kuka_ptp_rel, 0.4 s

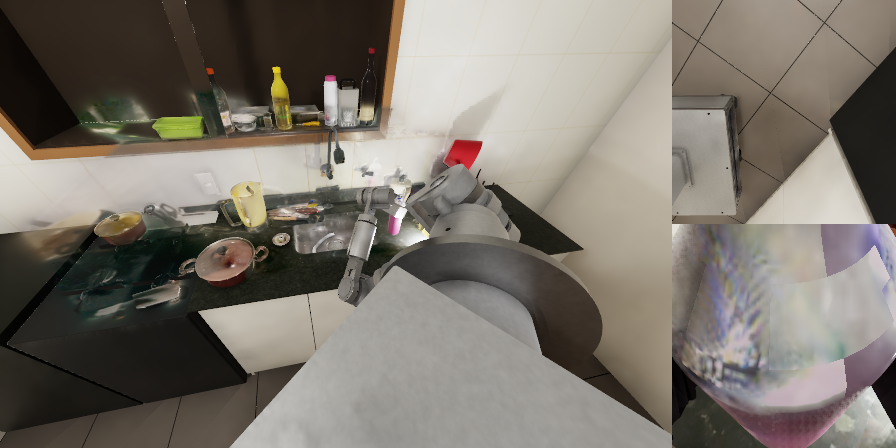R joints 125 -91 -29 -117 -68 71 26, 394 -847 171, -9 -82 -57, -99 11 0, 52. L joints 25 98 -115 -100 69 143 -39, 479 534 232, 0 2 -100, 100 -2 0, 96. Torso joints 187. Base. Head -48 41. Camera 40 -45 802, 51 -56 -66, -74 -67 0

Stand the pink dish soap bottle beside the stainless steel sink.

R: PTP_REL {A1 -2.72, A2 -0.35, A3 -1.25, A4 0.98, A5 -0.02, A6 1.67, A7 4.12}
R: GRIP(45.6)
L: PTP_REL {A1 0.03, A2 0.02, A3 -0.03, A4 -0.01, A5 -0.04, A6 -0.02, A7 -0.06}
SET_base({forward 0.0, left 0.0, turn_left 0.08})
